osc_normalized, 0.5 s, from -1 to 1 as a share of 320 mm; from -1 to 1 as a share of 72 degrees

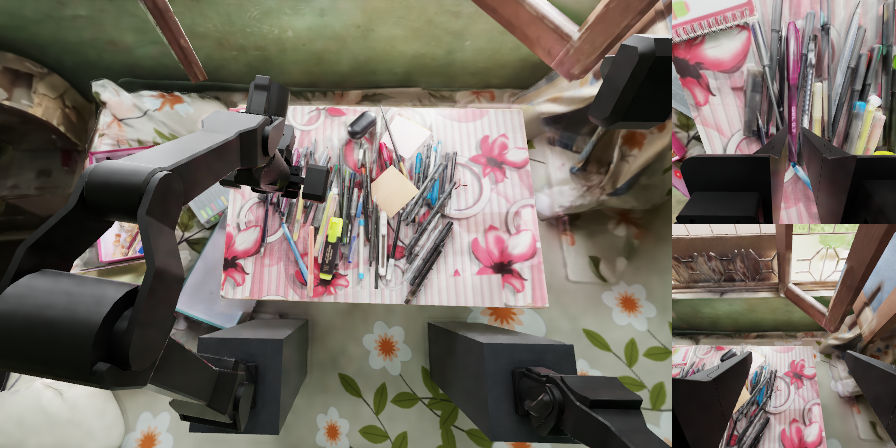R 353 -229 372, 76 1 -65, -1 -100 -2, 86. L 342 182 53, 8 -1 -100, -17 -99 0, 11. Camera 147 60 634, 21 3 -98, 1 -100 -3

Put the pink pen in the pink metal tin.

[0.000, 0.000, 0.000, 0.000, 0.000, 0.000, -1.00, 0.036, -0.003, -0.025, 0.011, 0.033, 0.001, 0.67]
